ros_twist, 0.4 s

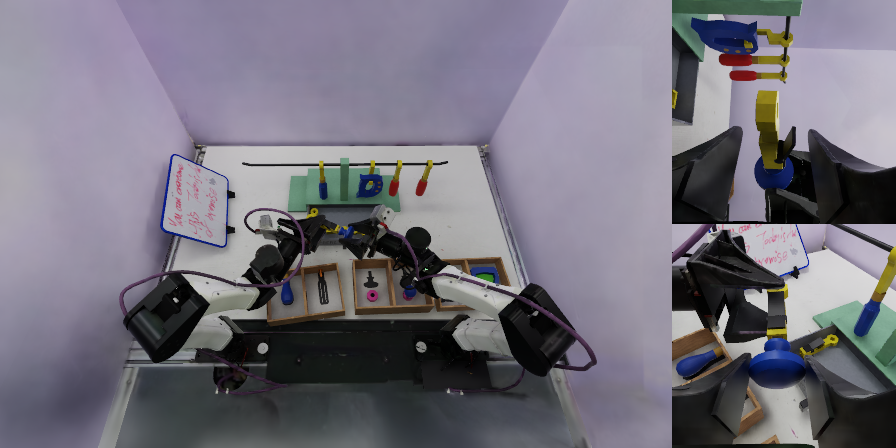R 256 -18 207, 47 88 1, 88 -47 -1, 46. L 289 54 205, 88 -48 4, -2 4 100, 58. Camera -165 7 950, 52 1 -86, 0 -100 -1

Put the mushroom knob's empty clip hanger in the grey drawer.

right_twist: {linear: {x: -0.001, y: 0.001, z: 0.000}, angular: {x: 0.00, y: 0.00, z: 0.00}}
right_gripper: {position: 0.000}
left_twist: {linear: {x: -0.012, y: -0.026, z: 0.001}, angular: {x: 0.00, y: -0.01, z: 0.00}}
left_gripper: {position: 0.058}
